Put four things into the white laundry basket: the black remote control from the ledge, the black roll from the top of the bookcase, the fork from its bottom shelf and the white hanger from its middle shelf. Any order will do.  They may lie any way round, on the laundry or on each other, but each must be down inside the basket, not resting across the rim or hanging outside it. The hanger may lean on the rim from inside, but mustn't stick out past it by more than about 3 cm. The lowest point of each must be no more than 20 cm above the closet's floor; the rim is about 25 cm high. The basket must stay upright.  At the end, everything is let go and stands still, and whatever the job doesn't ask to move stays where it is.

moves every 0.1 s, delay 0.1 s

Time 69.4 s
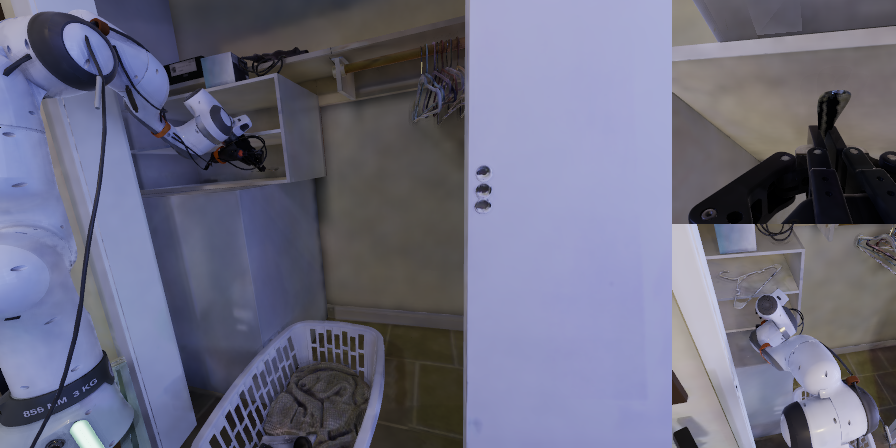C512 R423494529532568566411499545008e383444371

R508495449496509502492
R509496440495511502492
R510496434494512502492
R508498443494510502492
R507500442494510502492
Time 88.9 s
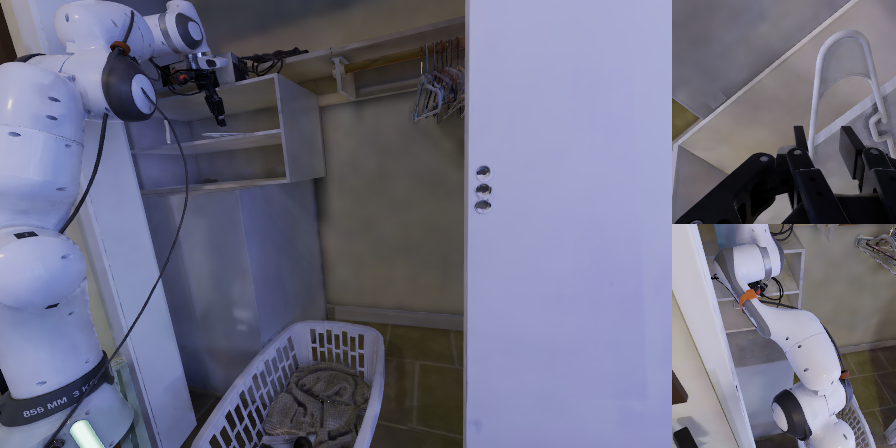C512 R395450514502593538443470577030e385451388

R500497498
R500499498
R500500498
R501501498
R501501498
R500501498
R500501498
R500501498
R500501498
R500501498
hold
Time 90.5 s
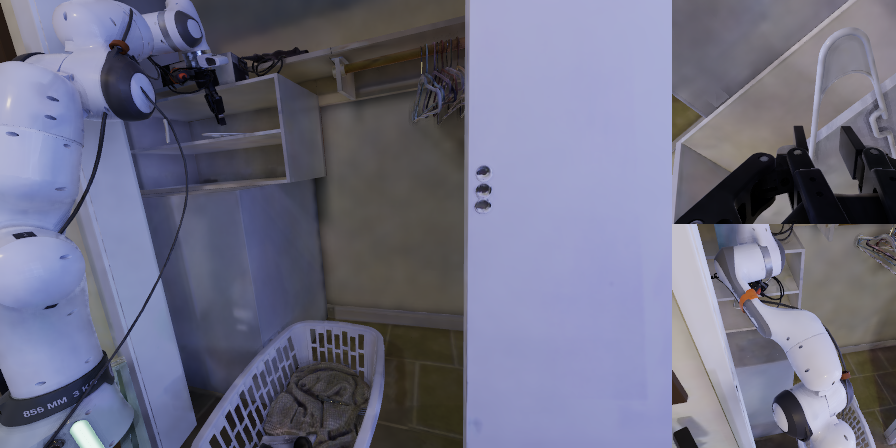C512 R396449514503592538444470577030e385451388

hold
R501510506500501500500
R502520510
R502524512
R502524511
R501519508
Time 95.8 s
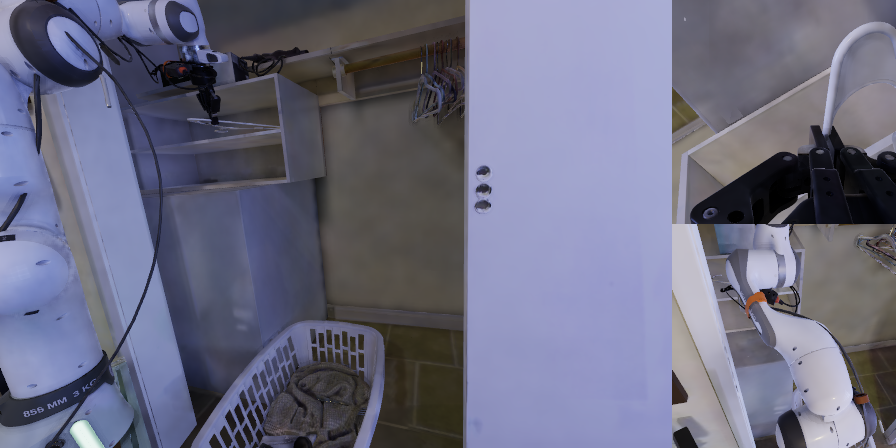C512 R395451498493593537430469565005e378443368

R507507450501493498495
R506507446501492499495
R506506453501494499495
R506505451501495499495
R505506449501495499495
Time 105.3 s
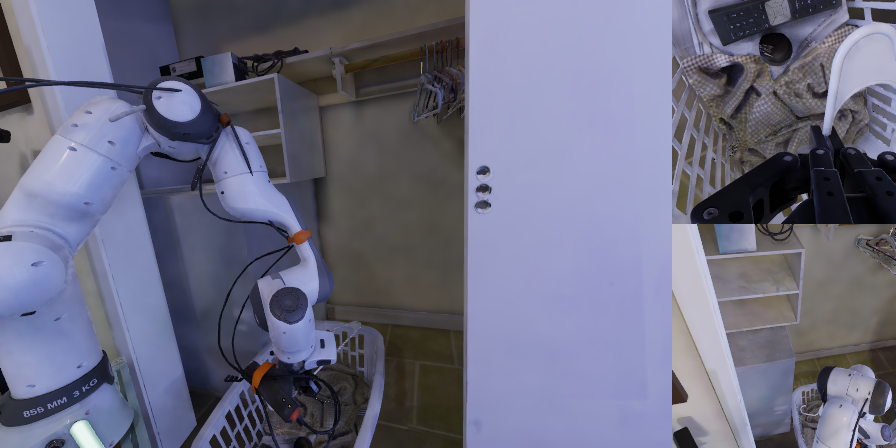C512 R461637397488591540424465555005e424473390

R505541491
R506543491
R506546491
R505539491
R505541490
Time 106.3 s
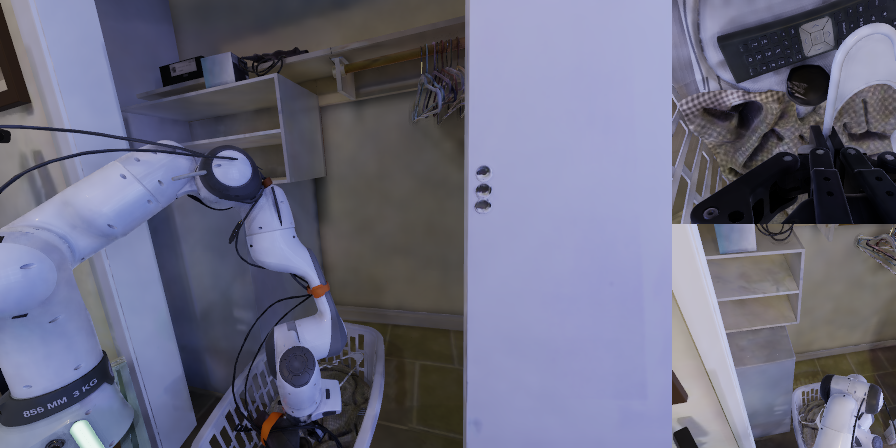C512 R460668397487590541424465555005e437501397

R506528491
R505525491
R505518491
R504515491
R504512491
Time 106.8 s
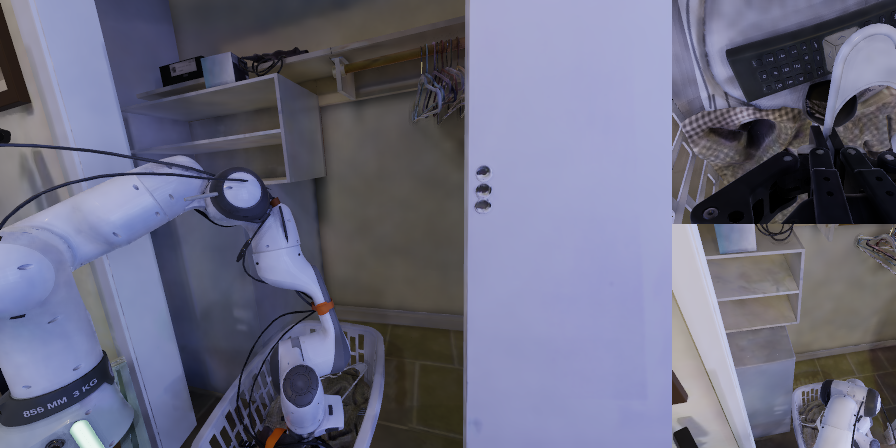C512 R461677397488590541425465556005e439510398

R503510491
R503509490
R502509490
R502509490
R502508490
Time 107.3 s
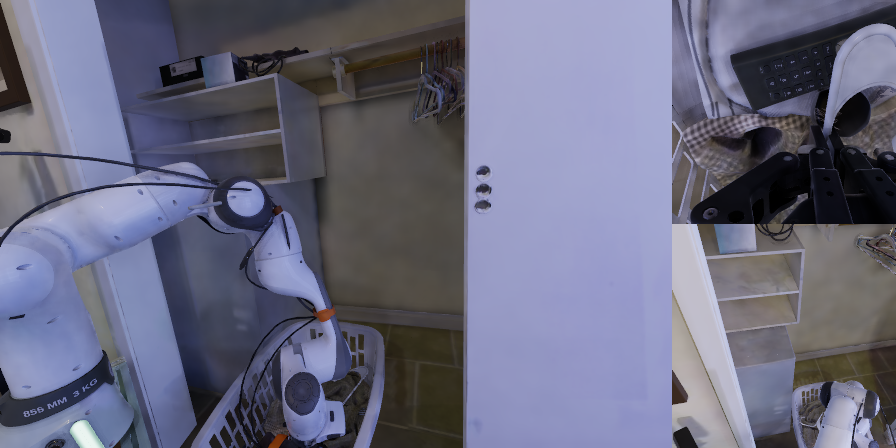C512 R461682397488590541425465556005e439515398

R502505490
R502502490
R502500490
R501498490
R501498490
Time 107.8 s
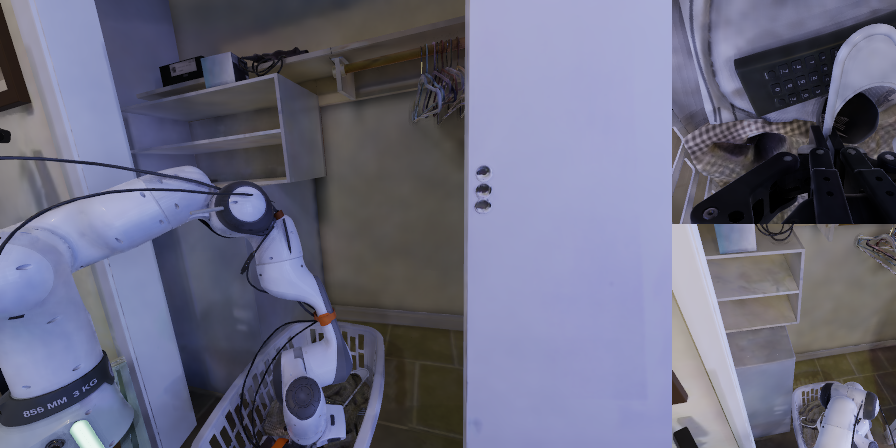C512 R461684397488590541424465555005e440517398

R501498491
R501497493
R500497495
R500497495
R500497496
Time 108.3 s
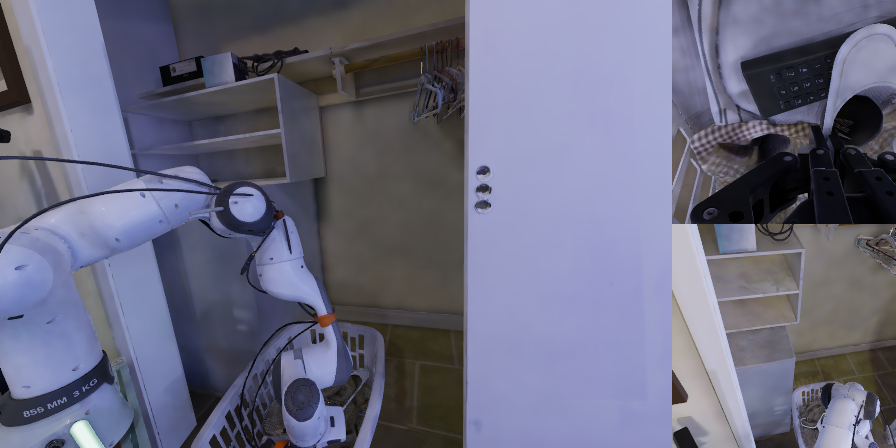C512 R462684396489591540424466556005e440517397

R499497498
R499497499
R500497500
R500498500
hold
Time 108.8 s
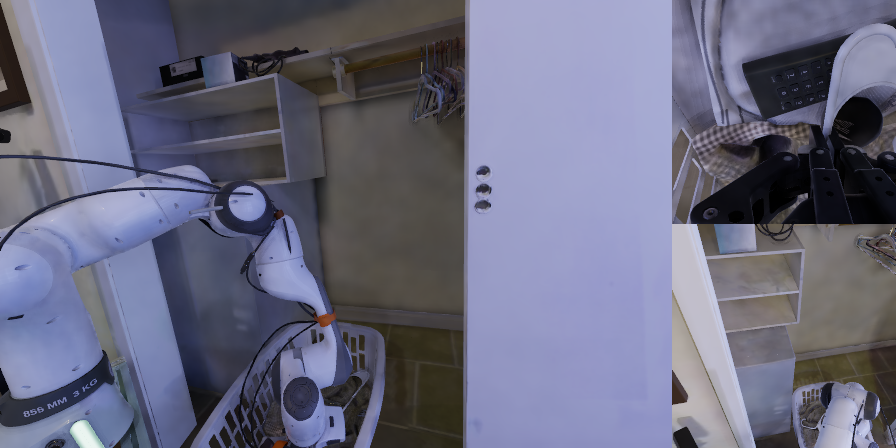C512 R462684395489591539424467556005e440516397

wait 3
R500502501
R500505501
R500506501
R500507501
R500507501501500501523
R500507501501500501523
R500507501501500501521
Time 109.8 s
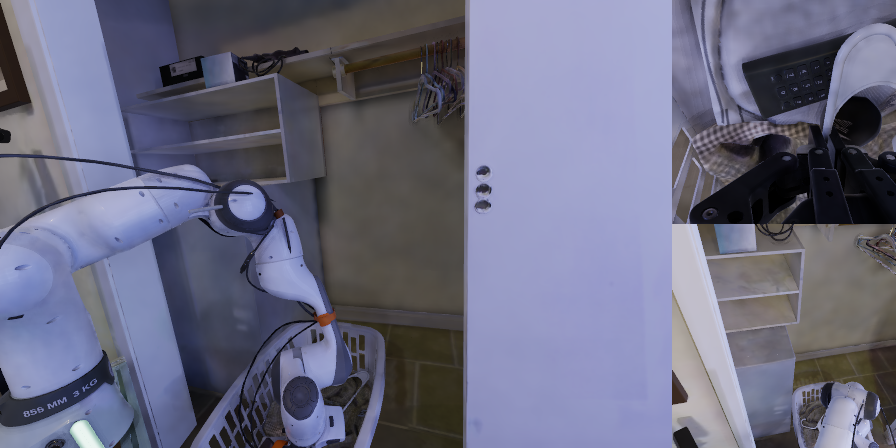C512 R461684395489591539424467556011e440516397

R500507501501500501512
R500507501
R500507501
R500507501
R500506501
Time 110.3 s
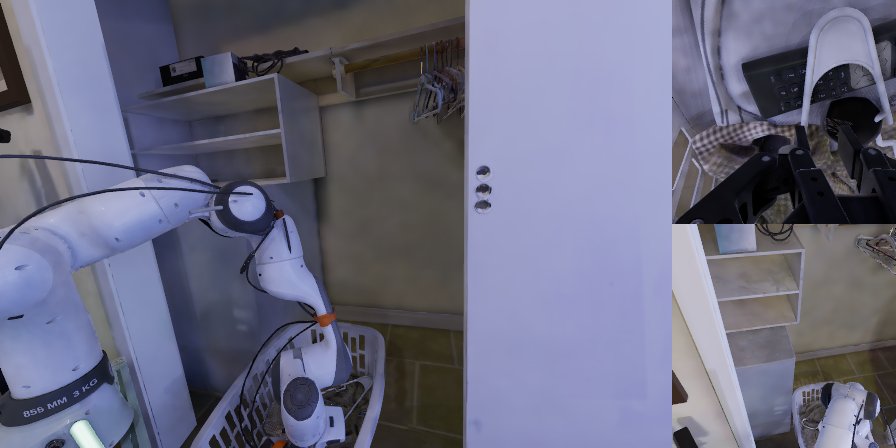C512 R461684395489591539424467556028e440517397

R500504500
hold
hold
hold
R501487495
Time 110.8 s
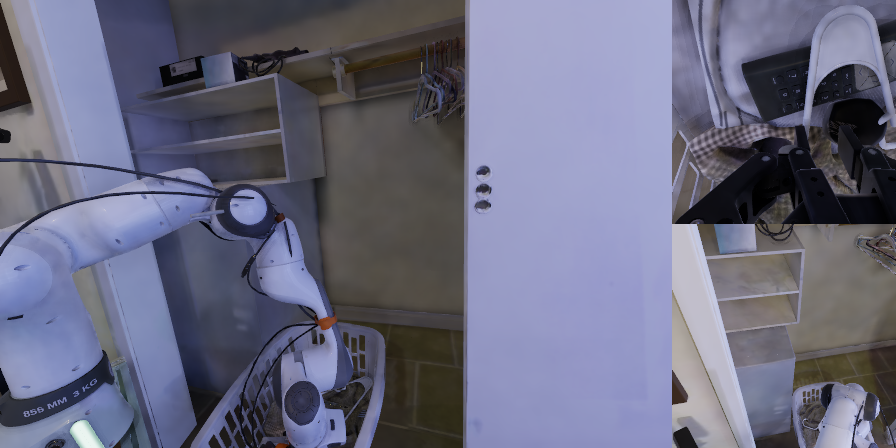C512 R462686395489591540424466556028e440518397

R503475491
R505454492497498498507
R505435495494497497507
R504419503492495496513
R502410512490494495508
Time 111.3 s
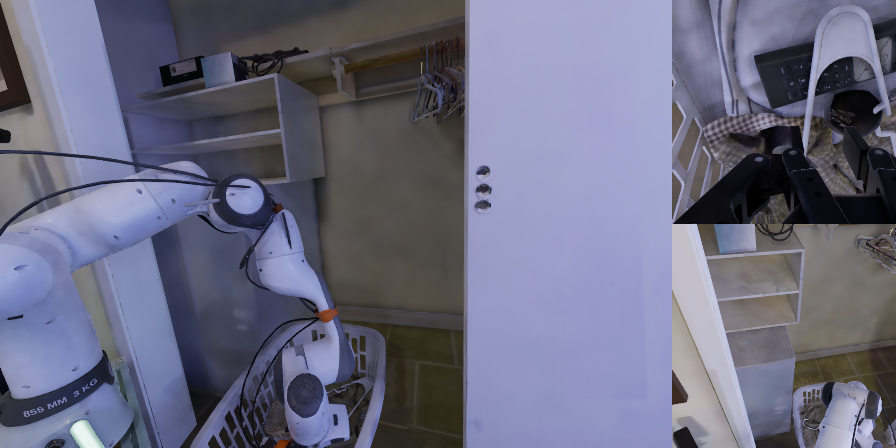C512 R464678392489592537423468555036e439511397

R497428515492495496514
R494429517491494496508
R494428514490494496506
R497423513489493495509
R500416517489493494509
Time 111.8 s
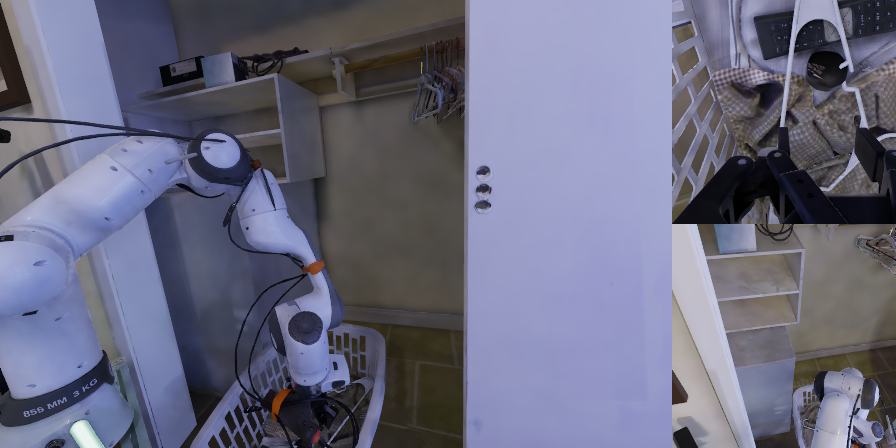C512 R467655395490596526418478552053e429490400

R500412520489493494515
R500411522490493494508
R499413522491494494514
R498416522491494494508
R497424521492495494512
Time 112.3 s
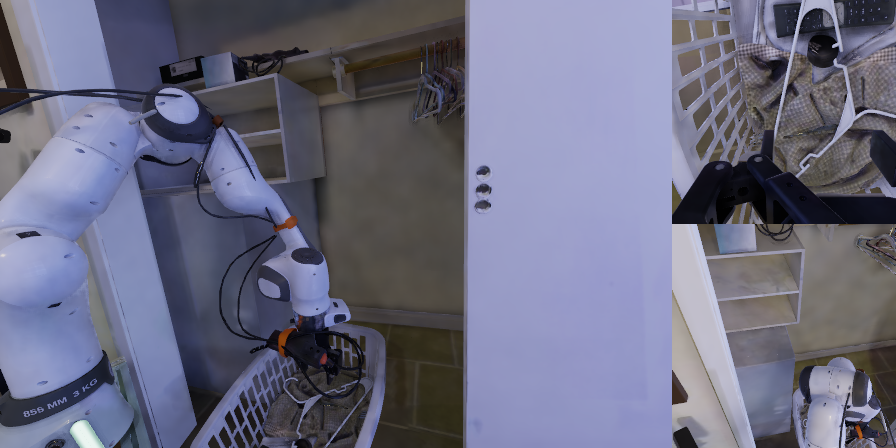C512 R472631401493599511412489547071e414471399

R495431521494495494506
R493442519496496496510
R491451517497496498505
R490467513
R490479511
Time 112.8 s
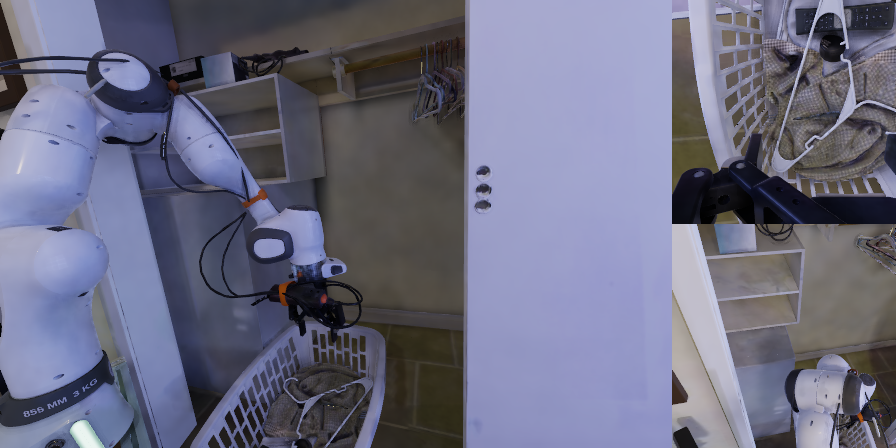C512 R476607406500600498409501541088e397458394

R489489508
R490492507
R491493508
R491492510
R492493510
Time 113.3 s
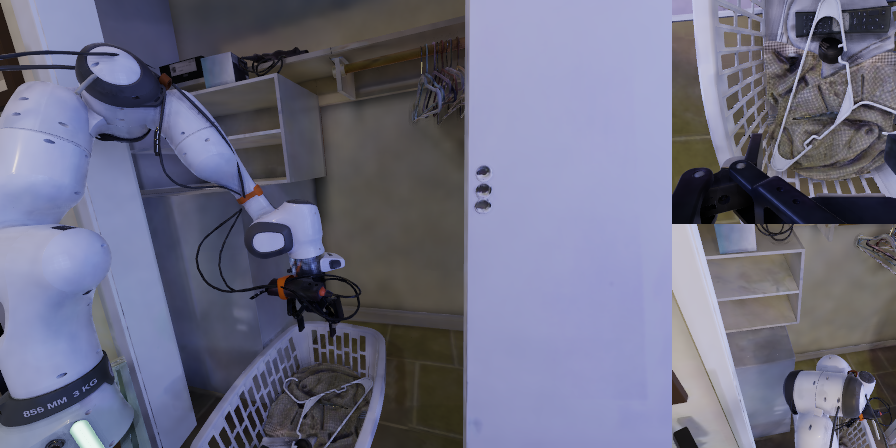C512 R475604407500600497408501540087e395456392

R494494507
R497496503
R500498500
hold
hold
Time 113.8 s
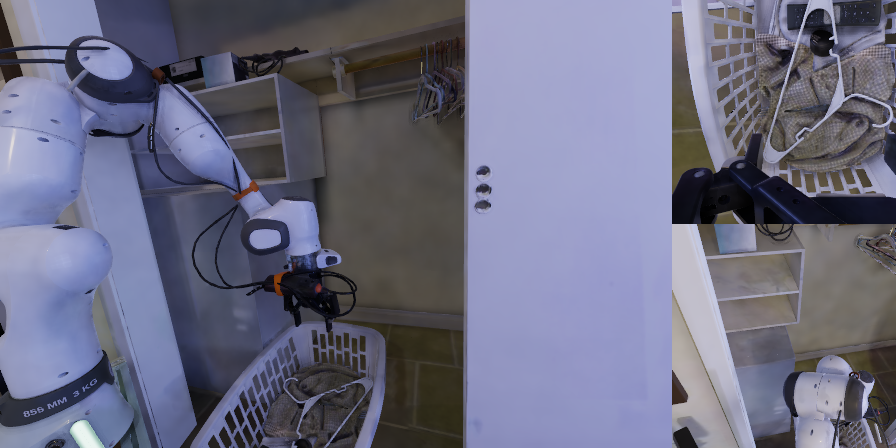C512 R473602409499600500408500540087e394454389

R502502500
R502502500
R502502500
R502502500
R502502500
R502502500
R502502500
R502502500
R502501500
hold
R502501501
R502500501
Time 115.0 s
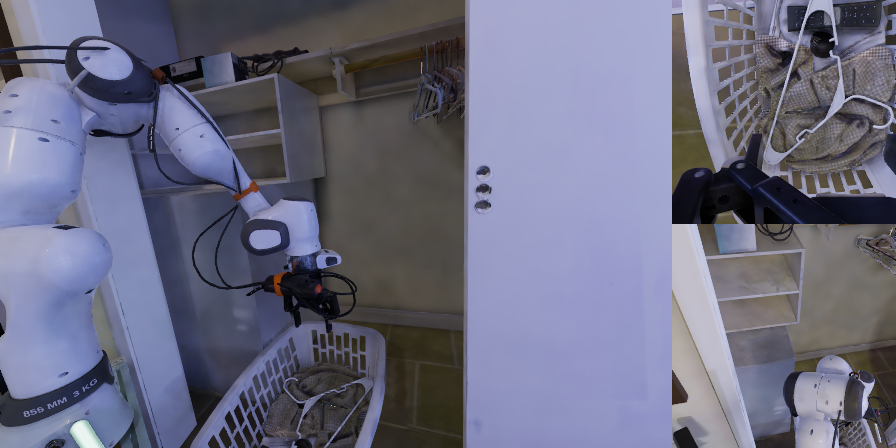C512 R473603408499600500408500540087e394454390

hold
hold
hold
hold
hold
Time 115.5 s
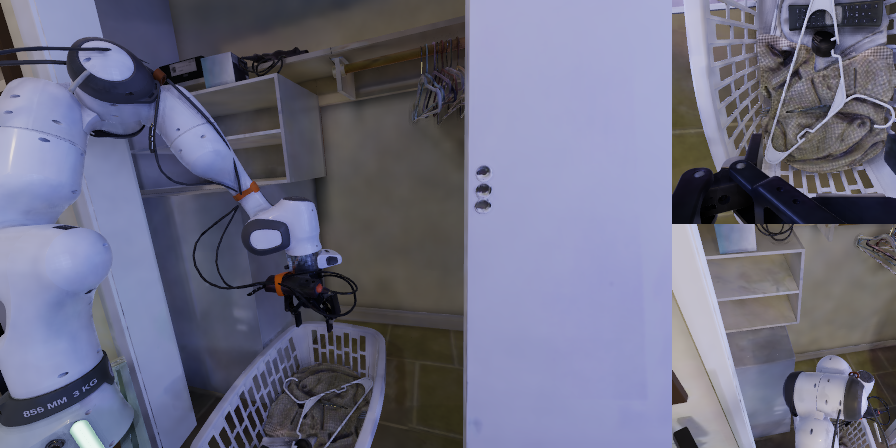C512 R473603409500600499408500540087e394454390

hold
hold
hold
hold
hold
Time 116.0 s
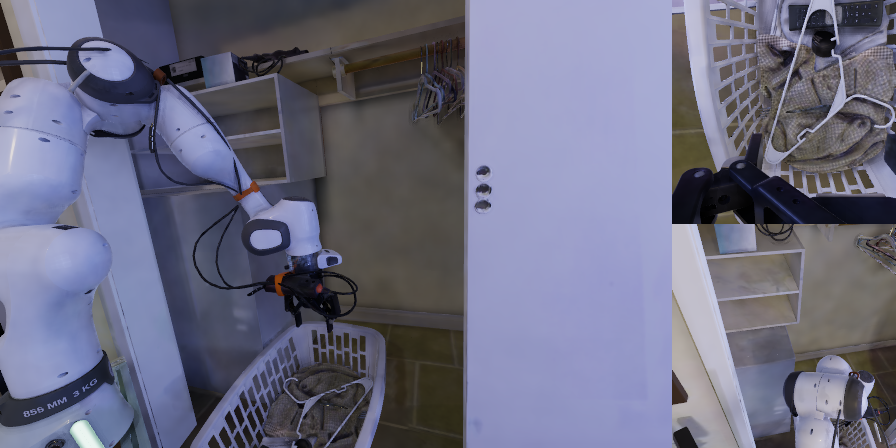C512 R473603409500600499408500540087e394454390

hold
hold
hold
hold
hold
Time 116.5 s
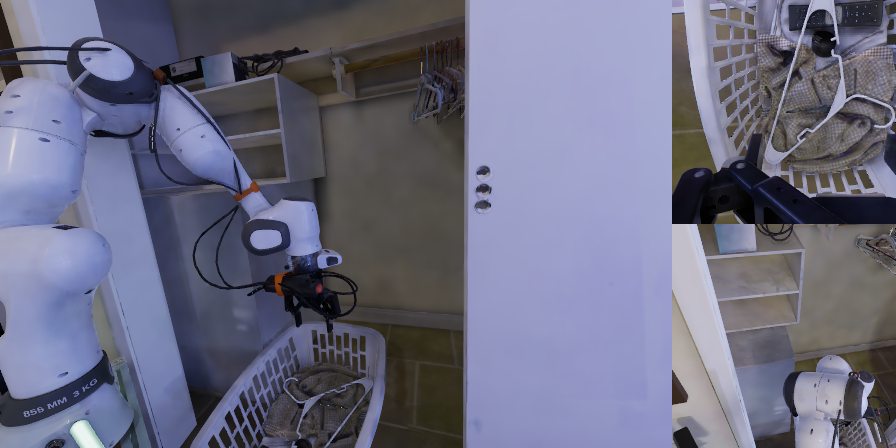C512 R473603409500600499408500540087e394454390

done
